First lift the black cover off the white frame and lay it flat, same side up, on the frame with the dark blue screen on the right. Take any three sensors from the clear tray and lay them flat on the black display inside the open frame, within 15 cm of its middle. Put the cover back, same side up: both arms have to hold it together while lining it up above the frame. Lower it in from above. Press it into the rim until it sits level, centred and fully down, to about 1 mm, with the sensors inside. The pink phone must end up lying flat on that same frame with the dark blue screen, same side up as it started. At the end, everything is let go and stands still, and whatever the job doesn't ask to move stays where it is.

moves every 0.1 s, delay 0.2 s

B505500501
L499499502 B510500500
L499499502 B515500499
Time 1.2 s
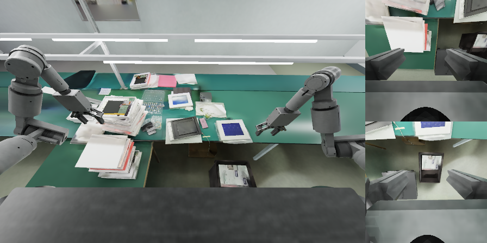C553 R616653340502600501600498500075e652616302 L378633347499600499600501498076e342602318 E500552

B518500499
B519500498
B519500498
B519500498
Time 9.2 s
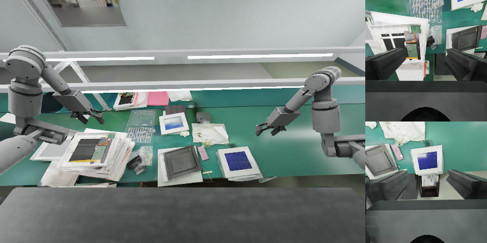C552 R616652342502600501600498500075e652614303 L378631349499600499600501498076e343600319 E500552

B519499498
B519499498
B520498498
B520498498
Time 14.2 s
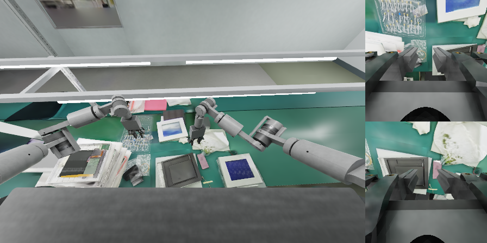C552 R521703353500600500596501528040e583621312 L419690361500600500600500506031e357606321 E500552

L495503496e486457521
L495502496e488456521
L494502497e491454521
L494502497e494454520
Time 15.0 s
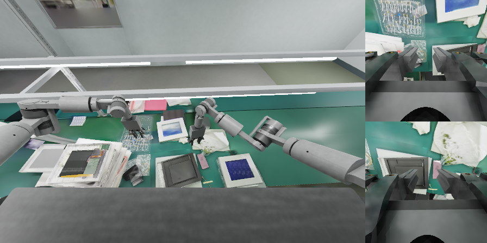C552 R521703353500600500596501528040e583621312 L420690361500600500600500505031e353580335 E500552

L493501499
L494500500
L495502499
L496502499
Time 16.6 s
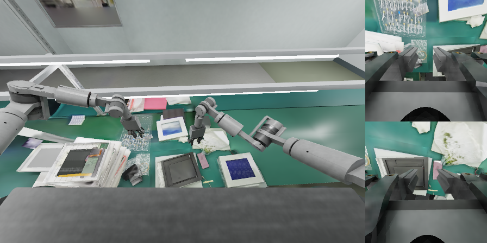C552 R525704352499600500596501528040e587623311 L422692360500600499600500507031e359571338 E500552

R500518500e500518500 L500518499e500518500
R500518500e500518500 L500518499e500518500
R500518500e500518500 L500518500e500517500
R500518500e500518500 L500518500e500518500
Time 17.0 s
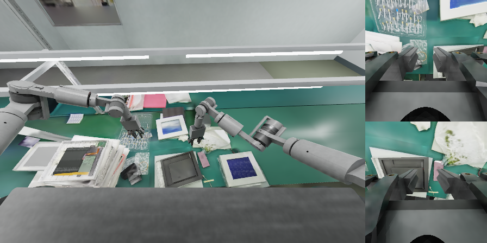C552 R519700354499600500596501527040e581619312 L417688362500600499600500507031e353567340 E500552

R500518500e500517500 L500518500e499518500
R500518500e500517500 L499518500e499517500
R500517500e500518500 L499518500e499517500
R500517500e500518500 L500518500e500518500
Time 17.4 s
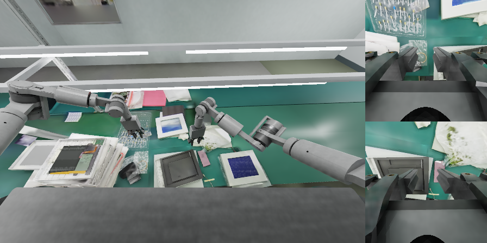C552 R524703351500600500596500528040e586622310 L421691358500600499600500508031e358570336 E500552

R500518500e500518500 L500518500e500518500
R500518500e500518500 L500518500e499517500
R499518500e500518500 L500518500e499517500
R500518500e500518500 L500518500e499518500
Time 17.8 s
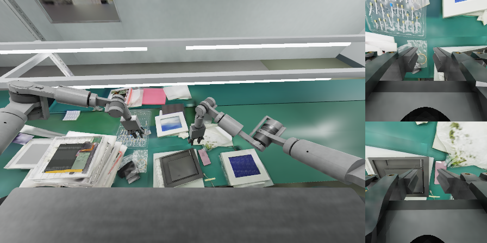C552 R524703353500600500596500528040e586621312 L421690360500600499600500508031e358570338 E500552

R500518500e501518499 L500518500e499518500
R500518500e501517500 L499517500e499517500
R500518500e501517500 L499517499e499517500
R500518500e501518499 L500518500e500518500
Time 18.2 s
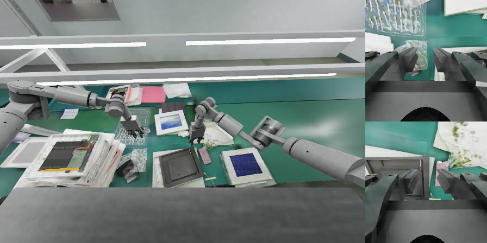C552 R521705354500600500596500528040e584623313 L419692362500600499600500507031e355571340 E500552

R500517500e500518499 L500518500e500518500
R500518500e501518499 L500518500e500517500
R500518500e501518500 L500518500e500517500
R500517500e501518500 L500518500e499518500
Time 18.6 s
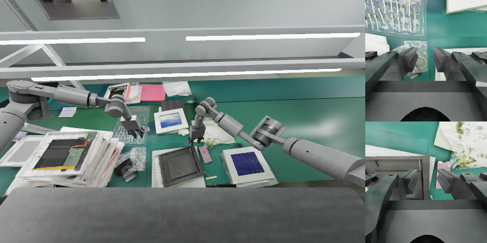C552 R520702353500600500596500529040e583620313 L418689360500600499600500508031e354568337 E500552

R500518500e501518499 L499518500e499518499
R500518500e500518499 L499518500e499517500
R500518500e501518500 L500518500e500517500
R500512500e501512500 L500512500e500512500
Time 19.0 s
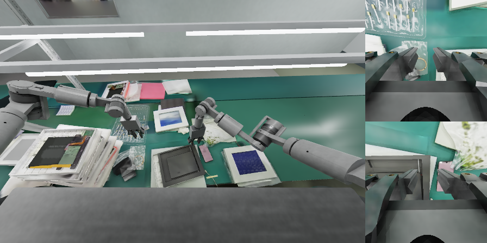C553 R525703354500600500596500529040e587621313 L422690361500600499600500508031e359569338 E500552

R500505500e500506499 L499506500e499506500
R500503500e501503500 L499503500e499503500
R500503500e501504500 L500503500e499503500
R500503500e501505500 L500503500e500502500
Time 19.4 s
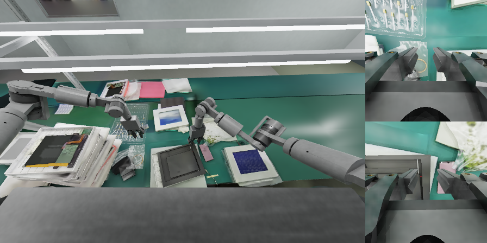C552 R522703355500600500596500528040e585621313 L420690361500600500600500508031e356569339 E500552

R500503500e501505501 L500503500e499502500
R500503500e501506501 L500503500e499503500
R499503500e500505500 L499503500e499503500
R500503500e501504500 L499502500e499502500
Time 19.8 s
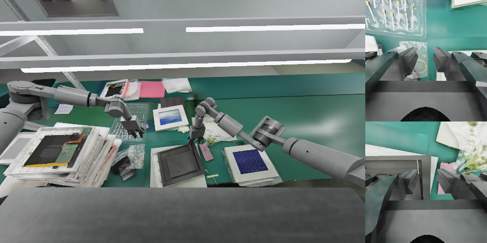C553 R525704353500600500596500528040e586621311 L422691360500600499600500507031e358570338 E500552

R500503500e501505500 L500503500e499503500
R500503500e501505501 L500503500e499503500
R500503500e501506501 L500503499e499503501
R500503500e501505500 L500503500e500503500
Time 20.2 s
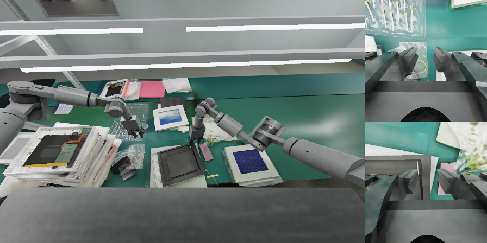C553 R524704353500600500596500528040e586622311 L422692360500600499600500507031e358570338 E500552

R500503500e501504500 L500503500e500502500
R500503500e501505500 L500503500e500503500
R500503499e501505500 L500503500e499503500
R499503499e501506501 L499503500e499503500
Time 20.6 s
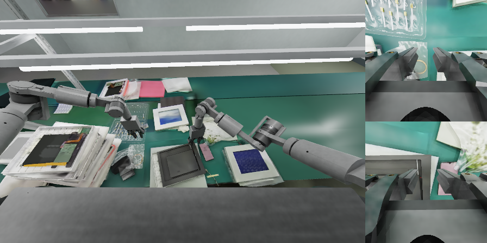C553 R525704353500600500596500528040e586622311 L422691361500600500600500507031e358570338 E500552

R500503500e501507501 L499503499e499503501
R500502501e501504500 L500503500e500502500
Re501501500 Le500500500
Re501501500 Le499500500
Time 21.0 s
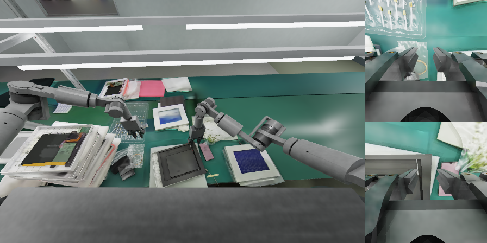C552 R525703355500600500596500529040e587621314 L422691361500600499600500509031e359570338 E500552

Re501502500 Le499500500
Re501502500 Le499500500
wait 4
R499505500
R499509500
R498519500
R497527501
R498523500
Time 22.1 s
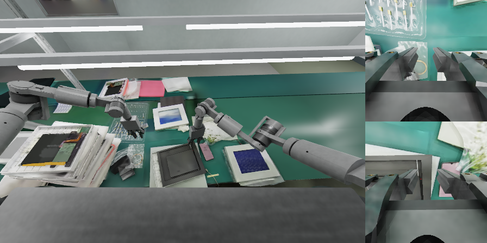C552 R524707355499600500596501529040e587621314 L422691361500600499600500509031e359570338 E500552

R499517500
R500511500
R500505500
R500502500500500501460
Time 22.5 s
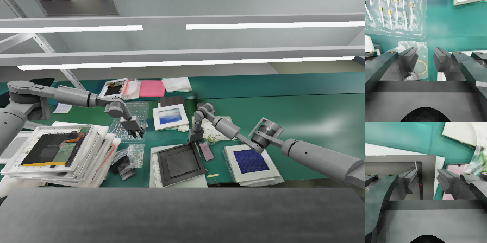C552 R524715355499600500596501529040e585622312 L422691361500600499600500509031e359570338 E500552

R500501499500500501460
R500501499500500500473
R500501500500500500476
R501500501500500500476
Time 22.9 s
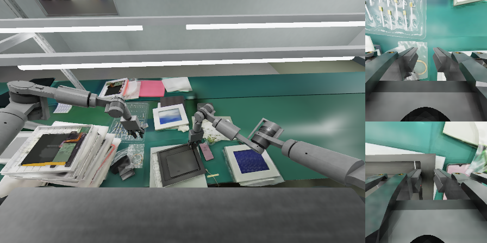C552 R524715355499600500596501529025e586622312 L422691361500600499600500509031e359570338 E500552

R500500500500500500476
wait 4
R501495500
R503490500
R514484500
R525479500500501500490
R542481500499502500490
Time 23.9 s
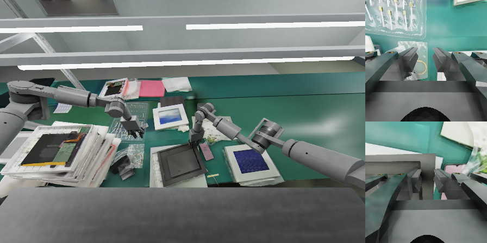C552 R526711356499600501595501530025e590623312 L422691361500600499600500509031e359570338 E500552

R555484500499503500490
R564489499
R568492499500502500490
R571495499500503501490
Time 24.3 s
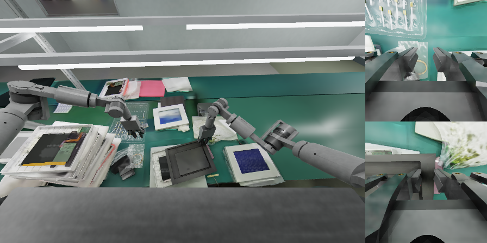C552 R548703356499600500596501527025e608626311 L422691361500600499600500509031e359570338 E500552

R571497499500503501490
R571499499499503500490
R569499499499503500490
R569500499500503500490
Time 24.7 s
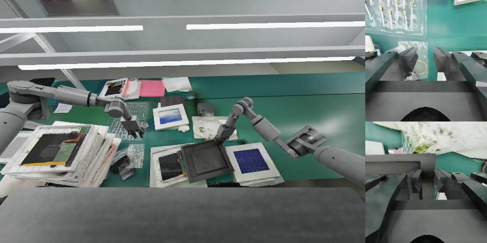C552 R577701356498600500597502523025e633627306 L422691361500600499600500509031e359570338 E500552

R571502499500503500490
R571502499499503500490
R571503499499503500490
R569505498500503500490
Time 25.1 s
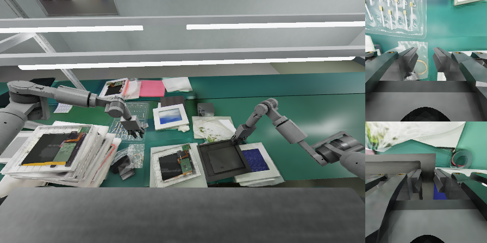C552 R607701355497600499598503520025e654623298 L422691361500600499600500509031e359570338 E500552

R571507498500503499490
R568509498500503500490
R563512498500503500490
R551515499e514493486
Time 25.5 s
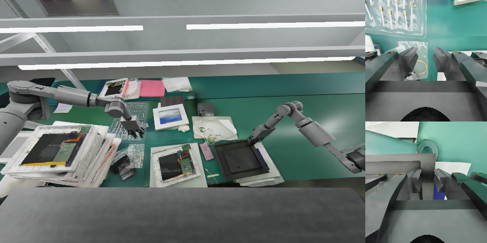C552 R636704355497600499599503517025e669617289 L422691361500600499600500509031e359570338 E500552

R541517499499502500490
R525517498
R514516499
R506512500
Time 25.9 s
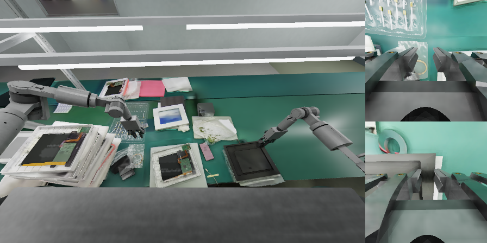C552 R654712355497600498599503514025e675614285 L422691361500600499600500509031e359570338 E500552

R502507500
R500503500500501500518
R500501500500501500518
R500501500500500500516
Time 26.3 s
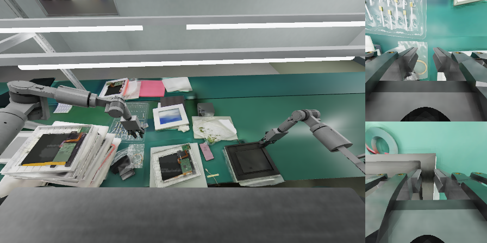C552 R655714356497600499599503514025e675614284 L422691361500600499600500509031e359570338 E500552

R500501499500500500506
hold
hold
hold
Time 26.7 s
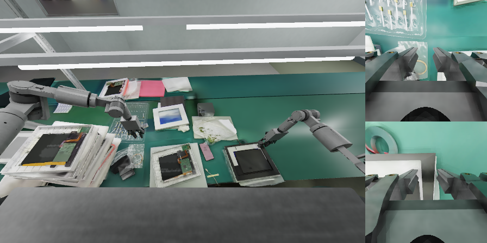C552 R655714355497600499599503514040e675614284 L422691361500600499600500509031e359570338 E500552

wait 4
R500496500 L498502503
R500492500 L497503507
R501484501501500499500 L493508516
R501477500502500498500 L489512524
R501483500 L484519535
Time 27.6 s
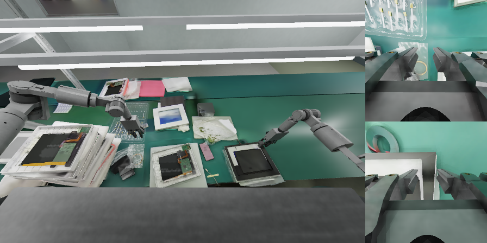C552 R655709355498600500599502514040e676613284 L420692367500600500600500508031e360571338 E500552

R501491500500500499500 L482525542
R500497500 L482529540
L484531537
L489529525
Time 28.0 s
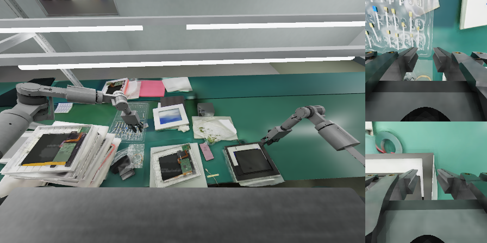C552 R655706354499600500599501514040e678611283 L412702384500600500600500508031e366576339 E500552

L495527513
L498518505
L500510501
L500505500
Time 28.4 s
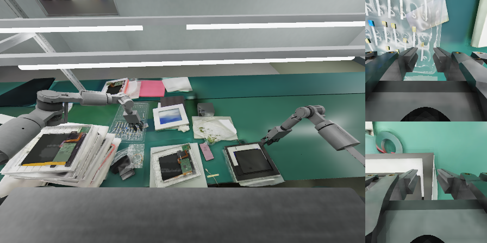C552 R655706354499600500599501514040e678611283 L410711390500600500600500509031e372581339 E500552

L500502500
hold
hold
L499504500499501499493
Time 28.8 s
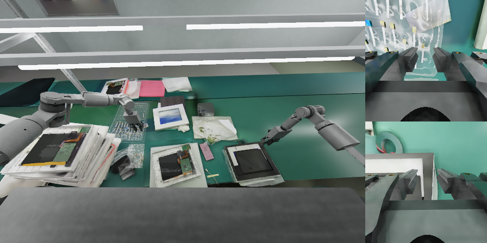C552 R655706354499600500599501514040e678611283 L409713390500600500600500508030e373583339 E500552

L497507501499503499493
L497508501500503500491
L497508501
L498509501500502500495
L499509500
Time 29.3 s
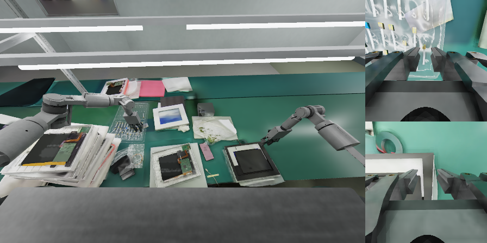C552 R655706354499600500599501514040e678611283 L408716391500600499600500504020e375585338 E500552

L500509499
L500509500
L501508500
L501507499
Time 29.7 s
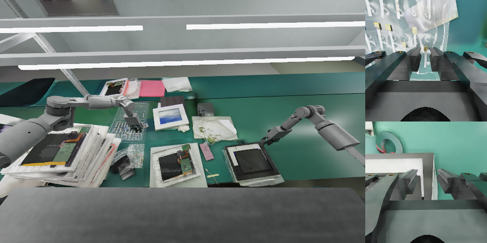C552 R655706354499600500599501514040e678611283 L407719391500600499600500503017e377588338 E500552

L500504499
L500502500
L500502501
L501503500
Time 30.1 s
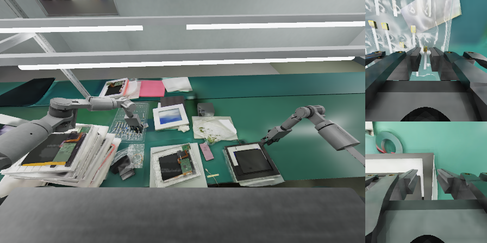C552 R655706354499600500599501514040e678611283 L407720391500600499600500503017e378589337 E500552

L501503500
L501503500
L500502500
L500502500
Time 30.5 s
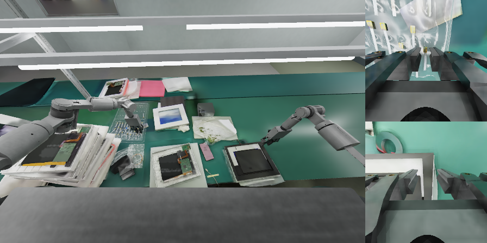C552 R655706354499600500599501514040e678611283 L408722391500600499600500503017e379590337 E500552

L500502500
L500503500
L501503500
L501502499
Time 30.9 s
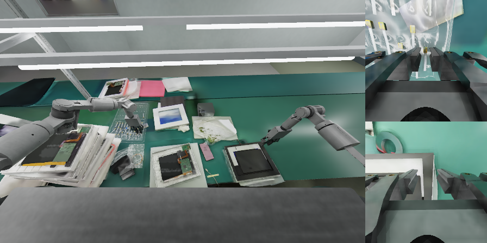C552 R655706354499600500599501514040e678611284 L407722391500600499600500504017e379591337 E500552

L500500500
hold
L500499500
hold
hold
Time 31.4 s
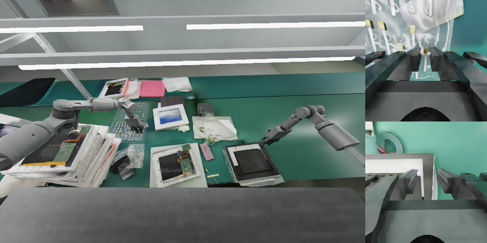C552 R655706354499600500599501514040e678611283 L408722391500600499600500504017e379591337 E500552

L500500500500500500489
L501499500500500500489
L500499499500500500494
hold
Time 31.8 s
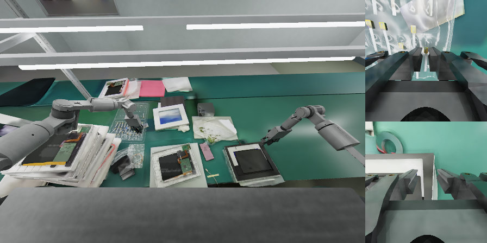C552 R655706354499600500599501514040e678611283 L408722391500600499600500504006e379591337 E500552

hold
hold
L501500500500500500506
hold
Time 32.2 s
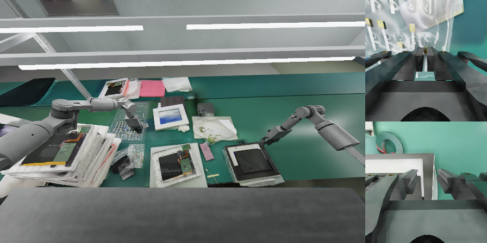C552 R655706354499600500599501514040e678611283 L408722390501600499600499504007e377589337 E500552

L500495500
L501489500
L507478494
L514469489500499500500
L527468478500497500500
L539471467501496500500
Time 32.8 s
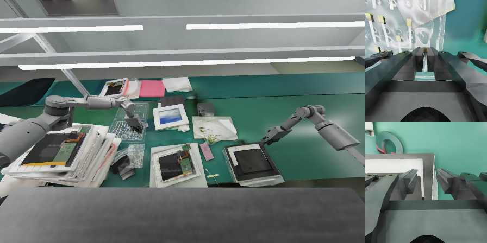C552 R655706354499600500599501514040e678611283 L412714386501600498600499505007e374585338 E500552

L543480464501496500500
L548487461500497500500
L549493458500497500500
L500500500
